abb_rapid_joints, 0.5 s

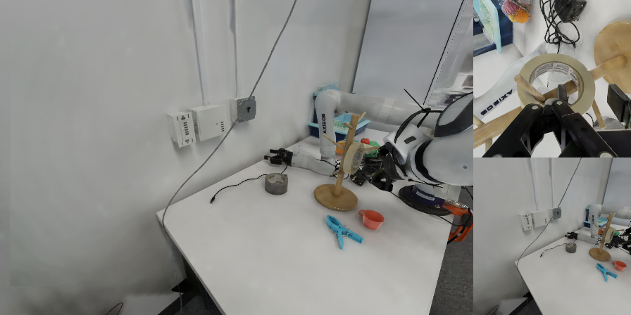R joints -18 10 10 -137 -118 144 69, 573 -166 211, 58 -61 -54, -19 54 -82, 47. Camera 433 477 534, 70 -54 -46, -63 -77 -5
MoveAbsJ [-18.5,10.0,9.6,-137.4,-118.3,144.1,68.8], vmax, fine, tool0;
g_MoveTo 46.7;

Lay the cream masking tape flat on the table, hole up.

MoveAbsJ [-18.5,17.2,9.6,-135.1,-132.8,137.0,79.5], vmax, fine, tool0;
g_MoveTo 46.6;
